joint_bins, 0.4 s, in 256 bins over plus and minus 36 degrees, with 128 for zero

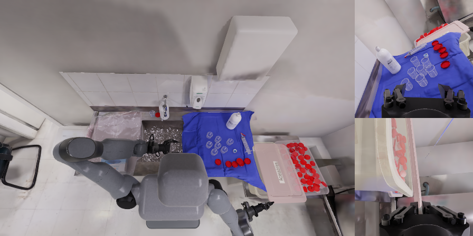R joints 77 -59 -147 43 5 5 62, -52 -831 229, 31 -95 -4, -6 -6 100, 10. L joints 87 61 -45 -140 -68 -24 -7, 291 -43 628, 18 -86 -48, -88 7 -46, 68. Camera -20 -11 1637, 47 -2 -88, 0 -100 2

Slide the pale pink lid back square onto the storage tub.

119 123 128 146 127 119 135 0 128 128 128 128 128 128 128 195
